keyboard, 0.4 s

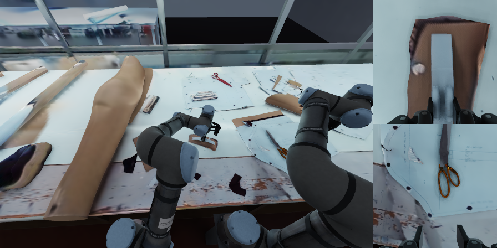R 695 659 468, 0 100 0, 96 0 26, 45. L 140 929 635, 0 100 0, -25 0 -97, 25. Camera 961, 1 77 64, 100 -1 0

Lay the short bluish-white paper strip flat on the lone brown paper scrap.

L> x25
